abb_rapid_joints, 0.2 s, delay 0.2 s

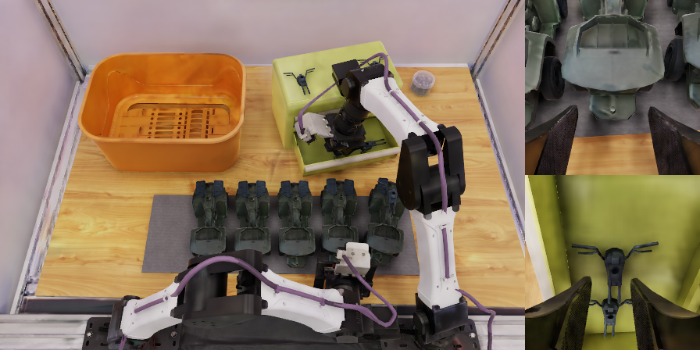R joints 17 130 115 -69 -14 -88, 441 -162 68, 0 25 -97, 96 27 7, 35. L joints -90 131 89 -36 -72 -78, 146 -132 42, 94 -6 -32, -7 -100 -1, 65. Camera -183 21 969, 51 2 -86, 1 -100 -1
T_ROB_R: MoveAbsJ [17.4,130.2,115.0,-69.3,-14.4,-87.8], vmax, fine, tool0;
T_ROB_R: g_MoveTo 35.3;
T_ROB_L: MoveAbsJ [-90.5,130.9,88.6,-36.1,-71.5,-77.8], vmax, fine, tool0;
T_ROB_L: g_MoveTo 65.2;

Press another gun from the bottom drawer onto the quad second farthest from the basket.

T_ROB_R: MoveAbsJ [17.2,129.4,113.3,-66.2,-14.3,-88.0], vmax, fine, tool0;
T_ROB_R: g_MoveTo 35.2;
T_ROB_L: MoveAbsJ [-89.9,132.5,89.6,-35.5,-73.8,-77.4], vmax, fine, tool0;
T_ROB_L: g_MoveTo 66.1;
